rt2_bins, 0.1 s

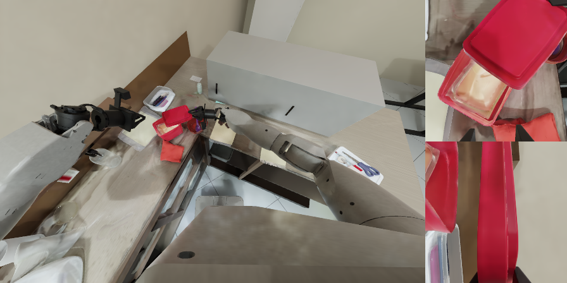R 624 204 172, 6 100 2, 7 -2 100, 17. L 475 380 325, 62 -28 -74, -44 -90 -3, 25. Base. Camera 161 63 741, 43 1 -90, 1 -100 -1

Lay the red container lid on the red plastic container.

0 127 130 125 126 125 130 255 127 130 128 129 131 128 185 128 128 128
